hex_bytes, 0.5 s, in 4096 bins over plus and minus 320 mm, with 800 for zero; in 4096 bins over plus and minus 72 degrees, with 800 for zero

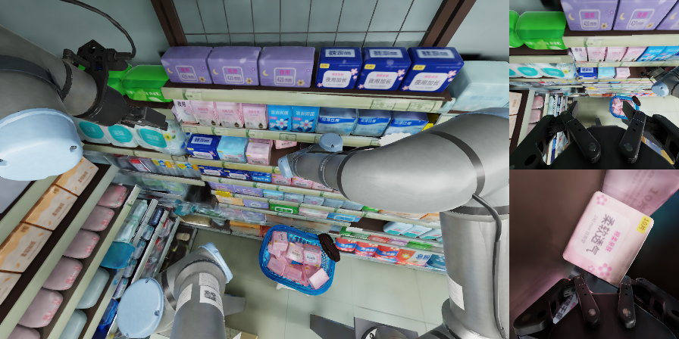R 126 697 673, -31 12 94, -48 -88 -4, 58. L -295 337 370, 10 88 46, 98 0 -21, 88. Camera 764, -8 83 55, 100 10 0

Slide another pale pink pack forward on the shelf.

8138047DD7E782C7FD571800800800800800800000
